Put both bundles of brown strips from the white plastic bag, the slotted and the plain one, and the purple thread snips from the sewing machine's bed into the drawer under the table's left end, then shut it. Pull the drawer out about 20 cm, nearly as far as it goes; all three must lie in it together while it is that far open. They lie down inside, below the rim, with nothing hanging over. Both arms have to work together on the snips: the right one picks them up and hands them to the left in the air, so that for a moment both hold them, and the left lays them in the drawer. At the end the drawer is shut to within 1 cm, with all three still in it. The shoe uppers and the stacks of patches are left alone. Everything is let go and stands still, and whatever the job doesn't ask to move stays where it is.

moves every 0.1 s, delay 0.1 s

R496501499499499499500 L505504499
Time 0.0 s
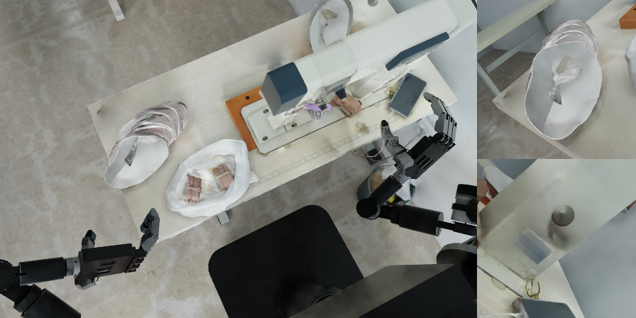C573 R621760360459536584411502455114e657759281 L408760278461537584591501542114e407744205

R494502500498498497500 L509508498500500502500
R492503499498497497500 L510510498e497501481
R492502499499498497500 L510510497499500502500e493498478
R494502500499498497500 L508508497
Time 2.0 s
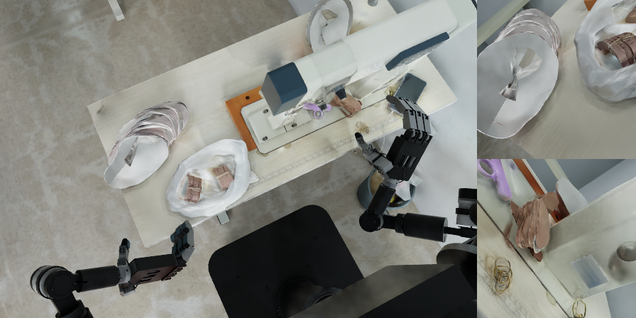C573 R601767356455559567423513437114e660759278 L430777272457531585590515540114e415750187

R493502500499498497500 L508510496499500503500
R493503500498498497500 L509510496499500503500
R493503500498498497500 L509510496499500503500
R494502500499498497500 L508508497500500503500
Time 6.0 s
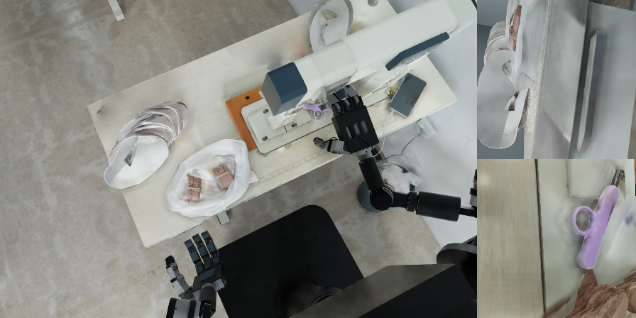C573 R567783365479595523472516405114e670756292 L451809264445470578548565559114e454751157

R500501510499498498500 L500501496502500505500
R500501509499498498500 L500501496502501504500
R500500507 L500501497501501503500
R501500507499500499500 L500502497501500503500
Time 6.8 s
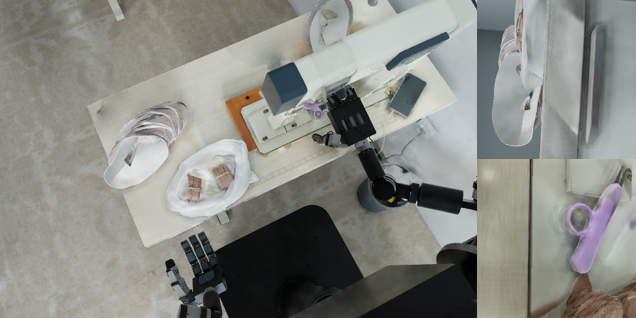C573 R566785369483597518478514404114e672755296 L450809262448460576541566563114e459749154

R501500506 L500501498501500502500
R501500506500499500500 L500501498
R501500506 L500501498500501502500
R502500507500500499500 L500501499501500502500
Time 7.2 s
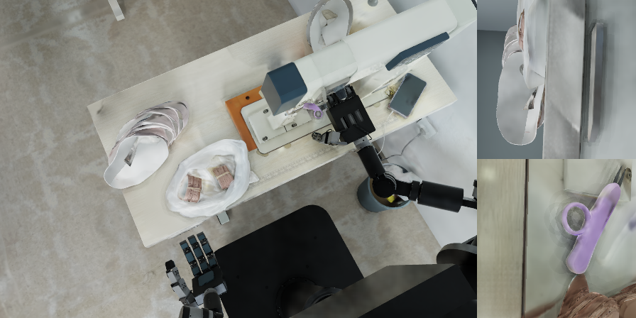C573 R566784370484597518479514403114e672755297 L450809262449458575540566564114e460749153

R502499506 L500502499501500502500
R501499506499500500500 L500501498e497500500
R501500506 L500501498500501502500e497500500
R502500506500500499500 L500501499501501502500
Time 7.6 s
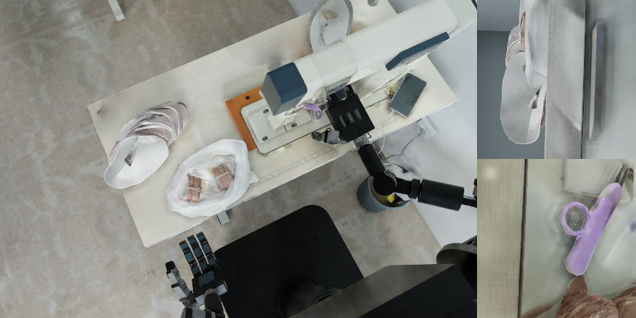C573 R565785370485597516481513403114e672755298 L450809261450456574538566565114e460748152

R501500506 L500501498501500502500
R501500506500500500500 L500501498
R502500506499500499500 L500501499500501502500
R502499505
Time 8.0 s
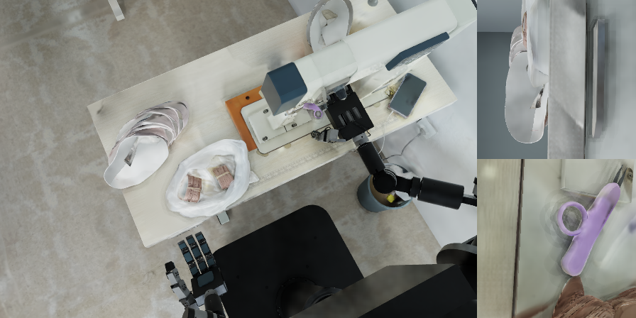C573 R565786371487598515482513402114e672755299 L450808261451453574537565566114e461748152

R502499504 L500502499
R502499504
R502499504
R501500503
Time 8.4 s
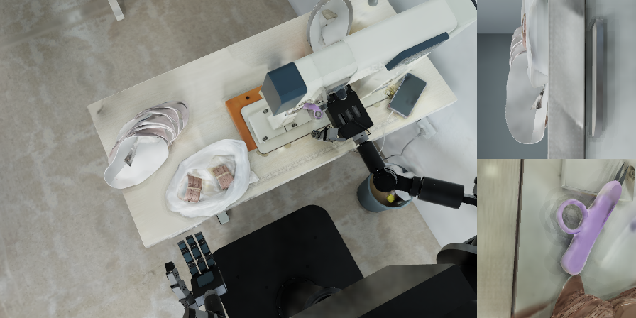C573 R565785372486598515482513402114e672755299 L450809261451454574537566566114e461748152

hold
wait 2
L499500505501500500485
L497501511500500500485
L496501514500500500488
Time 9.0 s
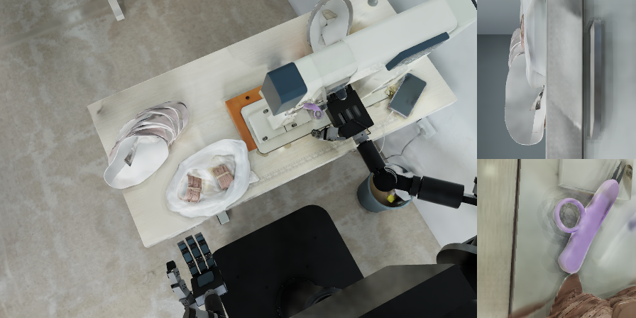C573 R565785372486598515482513403114e672755299 L450809263452453574537565566100e461749153

L496501513500499500485
L496500512500500500495
L495499511500500500493
L495498510
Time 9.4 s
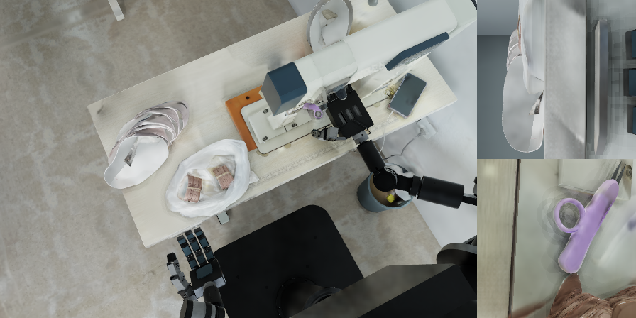C573 R565785372486598515482513403114e672755299 L448809269451453574537565566077e460751158

L496498508
L498495504
L500492501
L500491500
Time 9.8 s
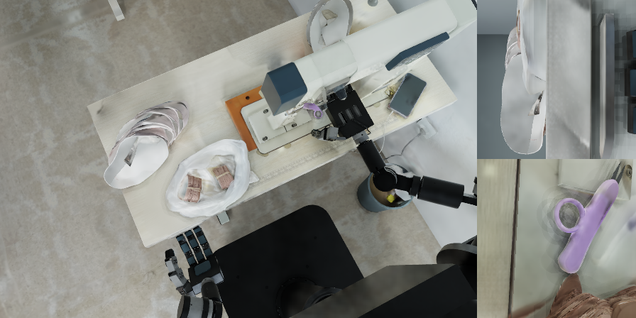C573 R565785372486598515482513403114e672755299 L447807270451454574537566565077e459752159

L500491500
L500492500
L500494500
L501496498
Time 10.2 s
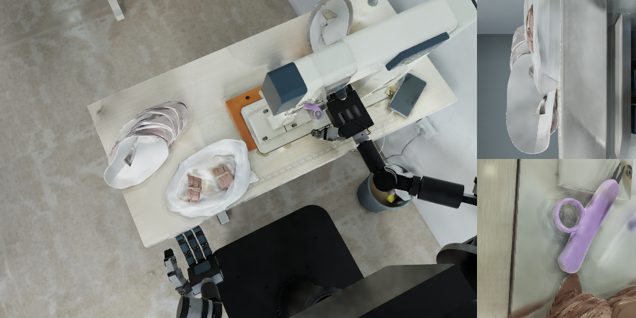C573 R565785372486598515482513403114e672755299 L448805269451454575537566565078e460751158

L502498496
L503499493
L504500491
L505500489
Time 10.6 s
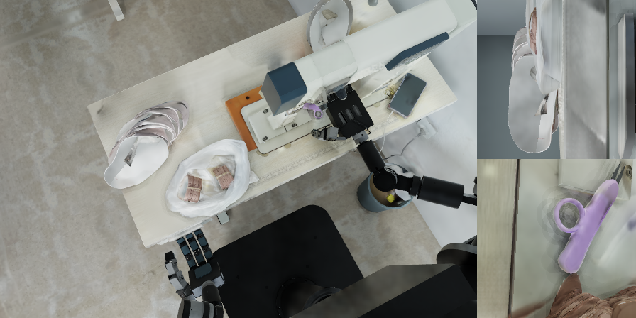C573 R565785372486598515482513403114e672755299 L449804267452454575537566565078e460750156

L506499488
L506499488
L505499488
L504500490
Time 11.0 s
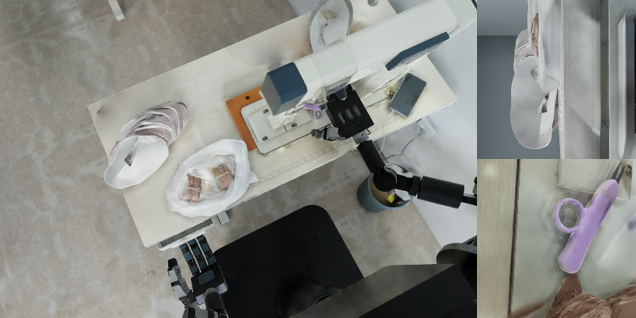C573 R565785372486598515482513403114e672755299 L451804261452454575537566565078e462748152

L505500490
L506499488
L506499487e498495492
L505500488e497495493
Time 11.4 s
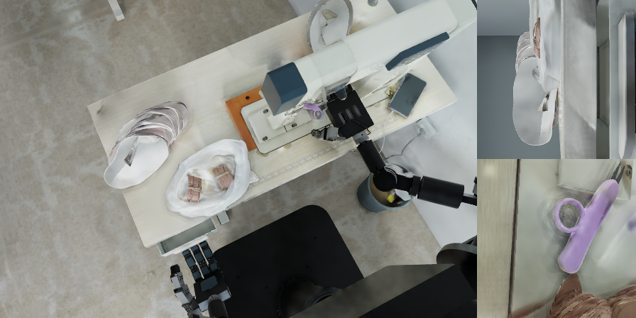C573 R565785372486598515482513403114e672755299 L454804256451454574537566565077e463745148

L504500490
L505499490
L506499489
L506499488
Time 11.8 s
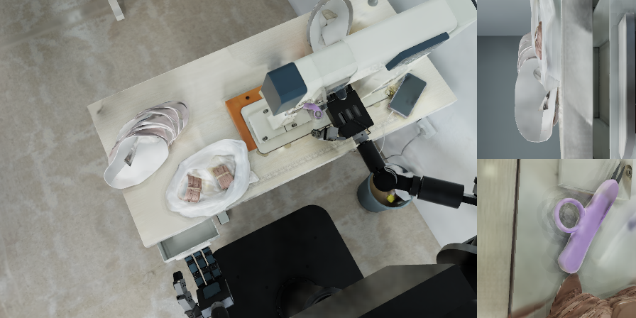C573 R565785372486598515482513403114e672755299 L456804252452454574537566565078e463743145

L505499488
L504500490
L505500489
L506499488
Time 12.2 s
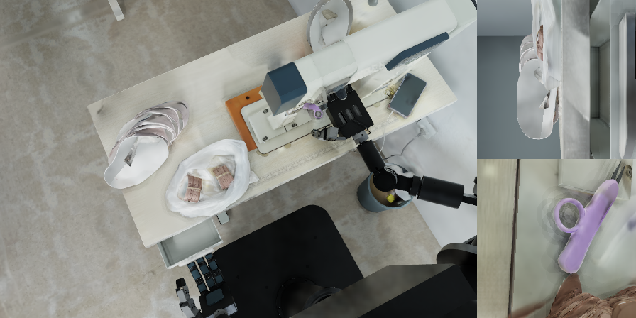C573 R565785372486598515482513403114e672755299 L459804246452454574537566565078e465739141

L505499488
L505500488
L505500490
L505499490
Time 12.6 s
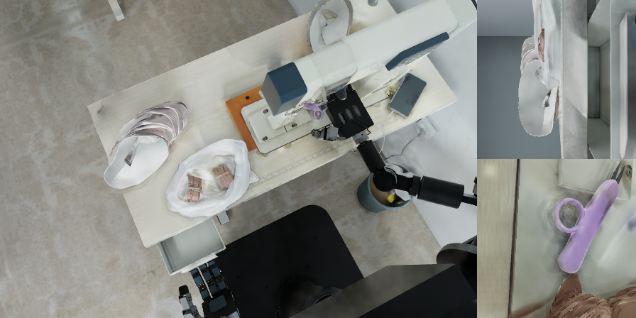C573 R565785372486598515482513403114e672755299 L461804242452454574537566565078e466736138

L506499488e498495495
L506500487e498495495
L505500488
L505499490
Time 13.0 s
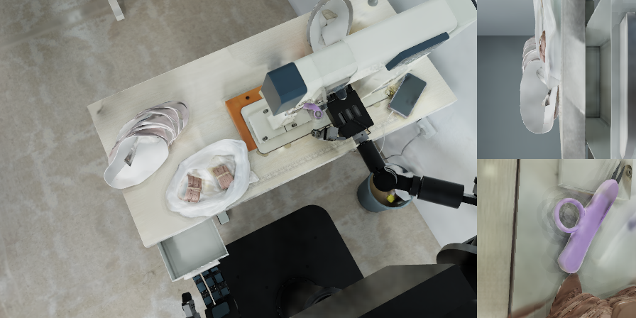C573 R565785372486598515482513403114e672755299 L464804236451454574537566565078e466733135

L505500490
L505500489
L505499488
L506500487
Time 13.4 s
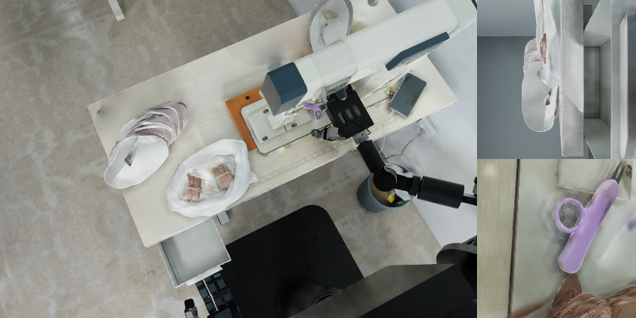C573 R565785372486598515482513403114e672755299 L466804232452454574537566565078e468731133

L505500489
L504499490
L505500488
L506500488
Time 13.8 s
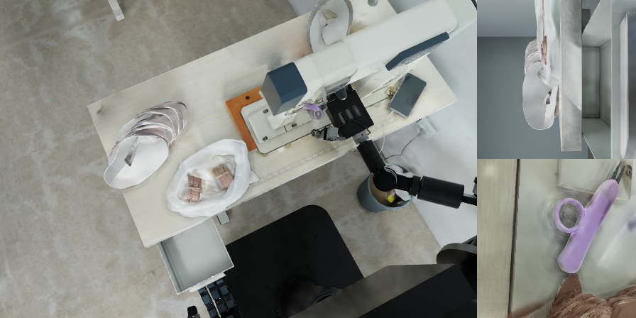C573 R565785372486598515482513403114e672755299 L468804227452454574537566565078e469727130

L506499488
L505499490
L503502492e498500499
L502505494e497502501
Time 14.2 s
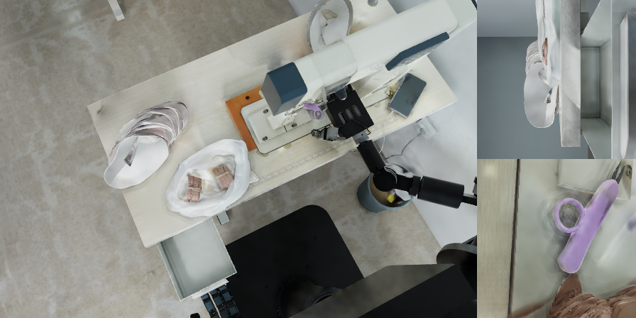C573 R565785372486598515482513403114e672755299 L470804222451454574537566566077e470725129

L503508494
L504509493
L502505496
L503500494
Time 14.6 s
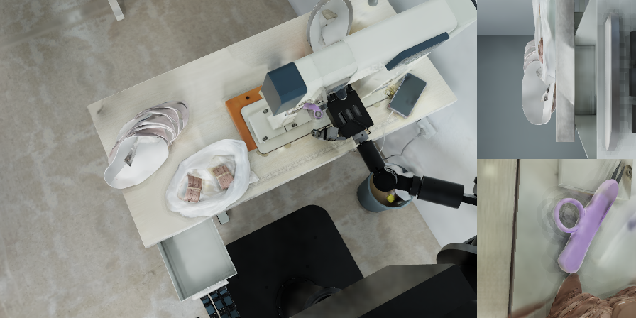C573 R565785372486598515482513403114e672755299 L471807219451454574536566566077e471725129

L505497490
L505497491
L504486492
L504474493
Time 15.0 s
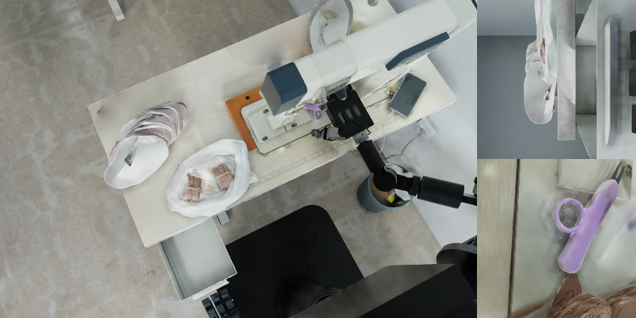C573 R565785372486598515482513403114e672755299 L473804216451453574537566566077e471721127

L502467496
L499463500
L498463502
L497463504e492489493
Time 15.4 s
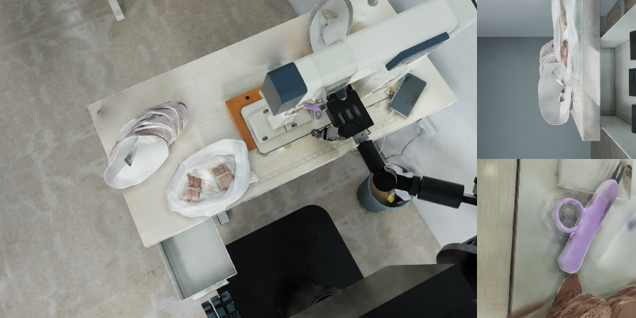C573 R565785372486598515482513403114e672755299 L473789216452453574537566566077e470715122

L498479502e492497497
L499496500
hold
hold
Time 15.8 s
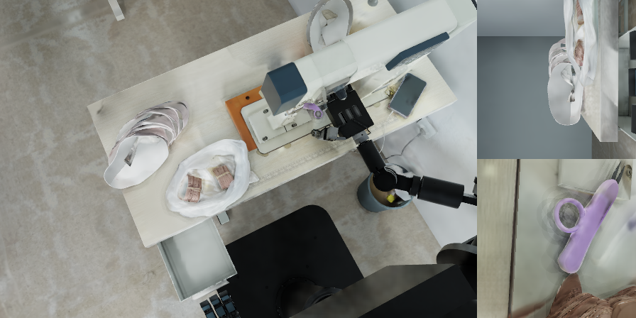C573 R565785373486598515482513402108e672754300 L473783217451453574537566566077e469712121

hold
R498502505499498499490
R495504510498496499490
R495504512497496499491
R495504512497497498488
R494504511497497498491
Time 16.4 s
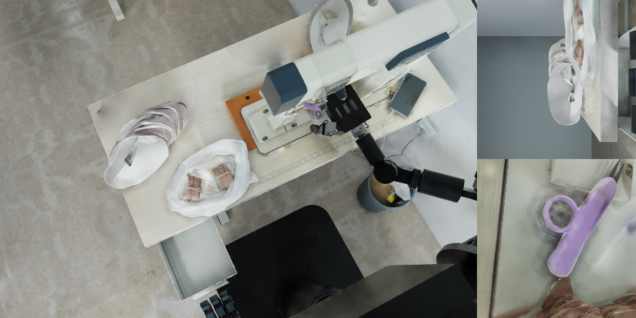C573 R563787377487599511487509401094e672754304 L473783217451453574537566566077e469712121

R494503511498497499489
R495504512498496499490
R495504512497496498489
R495505512497497498489
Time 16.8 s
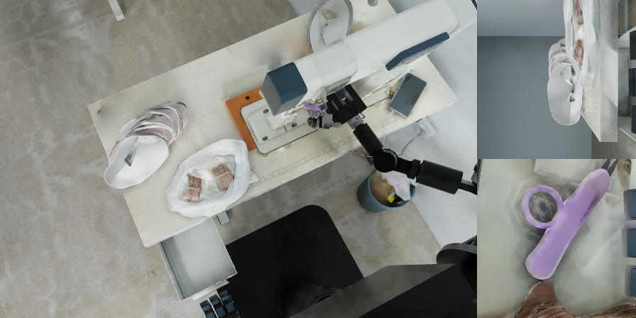C573 R560788382489599506493505400072e670753308 L473783217451453574537566566077e469712121

R495506511498497499488
R497508508499498499491
R498509506500499499488
R499508504500500500496
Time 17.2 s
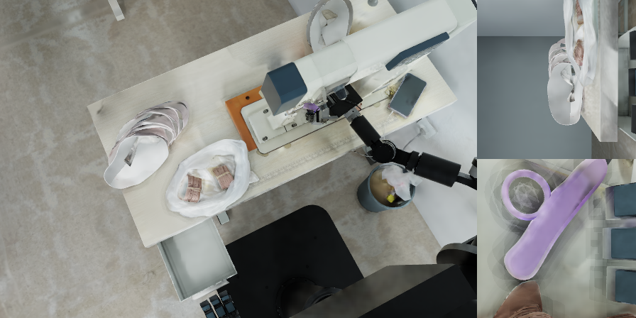C573 R559792386490599503496503400050e669752312 L473783217451453574537566566077e469712121

R500506503500500500494
R500505502
R500504502
R500503503500500500491
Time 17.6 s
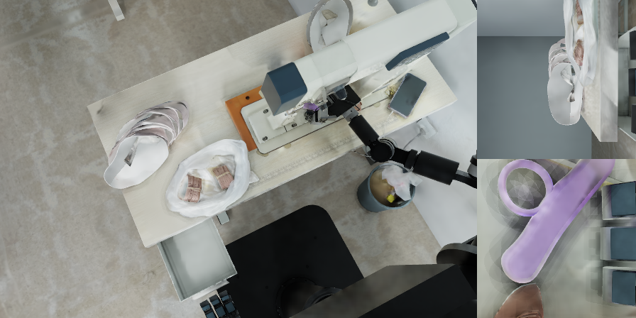C573 R559794387490599503496503400039e668752313 L473783217451453574537566566077e469712121

R500501504500500500491
R500501504500500499489
R500501504500500500487
R500500503500500500488
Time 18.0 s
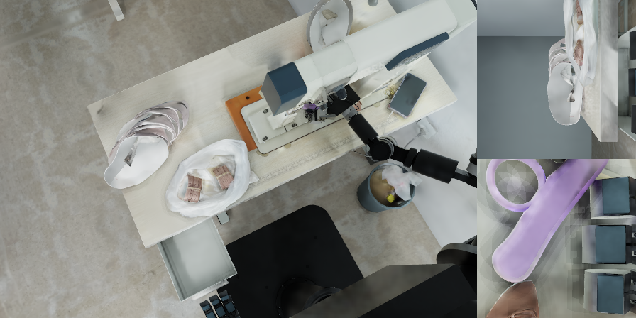C573 R559794388490599503496502400022e668752314 L473783217451453574537566566077e469712121

R501500502500500499487
R500497500
R500494499
R501487497
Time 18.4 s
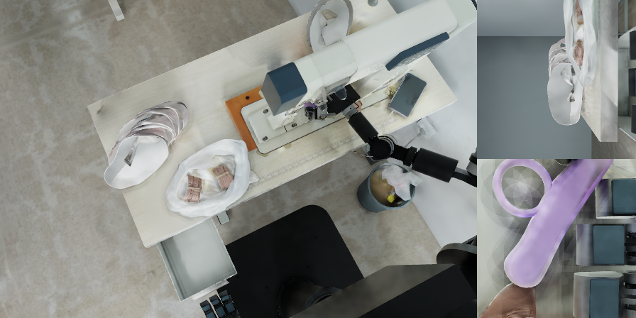C573 R559793389491600504495503400009e668752313 L473783217451453574537566566077e469712121

R501480494
R501477489
R501477485
R500487490
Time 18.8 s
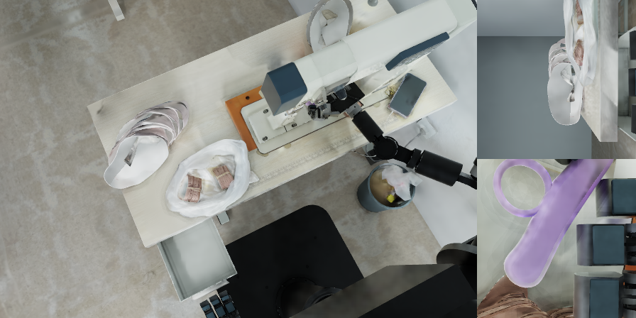C573 R560784385492600504495504400008e670752311 L473783217451453574537566566077e469712121

R500498497
hold
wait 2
R501498495499500503500
R503497489498500506500
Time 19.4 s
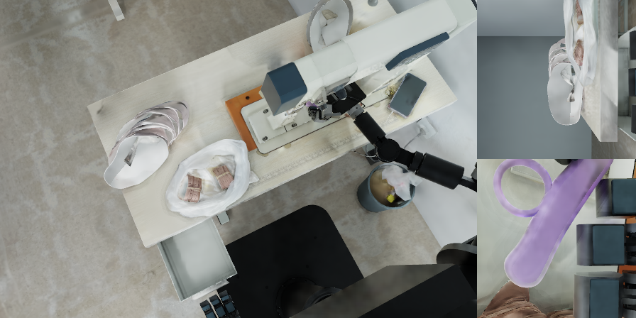C573 R560783384488599502495501400008e671752309 L473783217451453574537566566077e469712121

R505498488499500505500
R504498487499500505500
R503499487498500506500
R502500487498500506500
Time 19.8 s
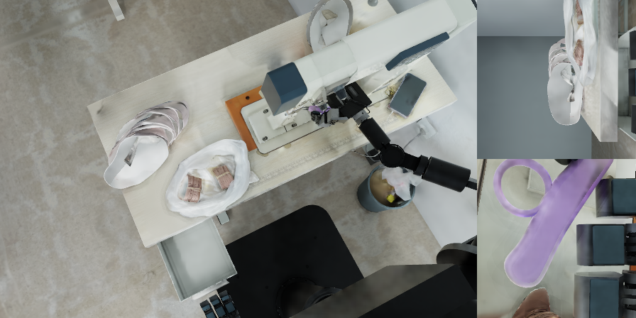C573 R561782378479598499495498400008e675751307 L473783217451453574537566566077e469712121

R502500487498500506500
R502500487498499506500
R501500487498499506500
R500501487498500505500
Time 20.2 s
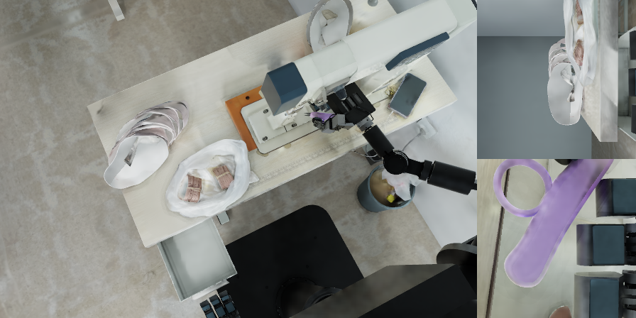C573 R562781372470595496496494400008e679750306 L473783217451453574537566566077e469712121

R499501487497500506500
R499500487497500506500
R499500487498500506500
R498499486498500506500
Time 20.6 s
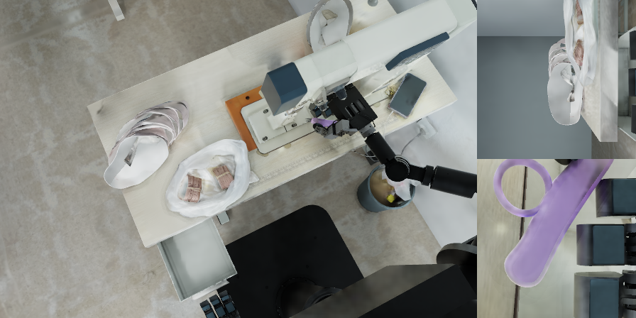C573 R561781366461592492497490401008e680750305 L473783217451453574537566566077e469712121

R497498487498499505500
R496497488498499506500
R495493485498500508500
R492489482497500509500
